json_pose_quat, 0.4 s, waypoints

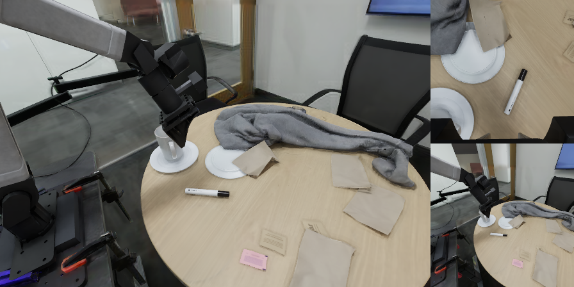R 359 51 188, 36 -21 -91, -25 -96 12, 37. Camera 239 -413 535, 35 70 -62, 86 -50 -8
{"arm": {"position": [0.359, 0.051, 0.188], "rotation": [0.084, 0.971, -0.111, 0.195], "gripper": 0.037}}

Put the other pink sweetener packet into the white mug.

{"arm": {"position": [0.380, -0.115, 0.139], "rotation": [0.160, 0.848, -0.303, 0.406], "gripper": 0.038}}
